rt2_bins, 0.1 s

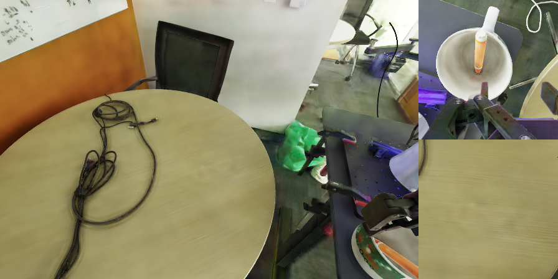R 183 230 237, -6 -7 -100, 95 31 -8, 67. Camera 428 436 547, 19 -67 -71, -95 -31 4

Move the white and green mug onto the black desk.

0 128 128 128 128 128 128 0
